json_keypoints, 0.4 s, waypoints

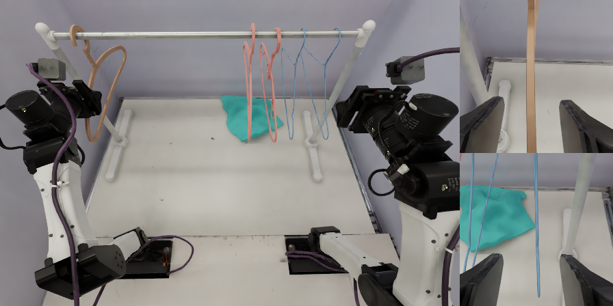R 256 -288 474, 98 1 -18, 1 -100 0, 44. L 365 400 407, 100 1 -8, 1 -100 0, 42. Camera -105 14 851, 52 -2 -86, -2 -100 2
{"right": {"points": [137.9, -289.4, 495.8, 255.5, -255.9, 473.7, 256.2, -320.1, 473.5]}, "left": {"points": [244.9, 398.7, 416.7, 364.8, 368.9, 407.2, 364.3, 430.6, 406.9]}}

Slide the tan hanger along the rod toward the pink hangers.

{"right": {"points": [137.9, -289.4, 495.8, 255.4, -255.9, 473.8, 256.2, -320.1, 473.6]}, "left": {"points": [252.8, 398.5, 414.6, 373.0, 373.6, 406.2, 372.0, 427.8, 405.9]}}
